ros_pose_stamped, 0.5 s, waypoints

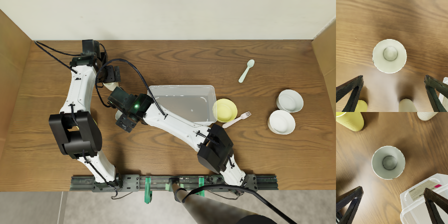R 274 185 146, 19 31 -93, 86 -51 1, 93. L 446 304 143, 32 5 -95, 15 -99 0, 93. Camera 32 31 911, 32 0 -95, 0 -100 0
right_pose: {position: {x: 0.2735, y: 0.1852, z: 0.1460}, orientation: {x: -0.853, y: -0.488, z: -0.163, w: 0.087}}
right_gripper: {position: 0.0930}
left_pose: {position: {x: 0.4460, y: 0.3038, z: 0.1427}, orientation: {x: -0.984, y: -0.073, z: -0.165, w: 0.012}}
left_gripper: {position: 0.0930}

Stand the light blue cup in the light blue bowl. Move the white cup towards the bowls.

right_pose: {position: {x: 0.2693, y: 0.1937, z: 0.1142}, orientation: {x: -0.854, y: -0.487, z: -0.161, w: 0.089}}
left_pose: {position: {x: 0.4434, y: 0.3106, z: 0.1043}, orientation: {x: -0.984, y: -0.071, z: -0.165, w: 0.009}}
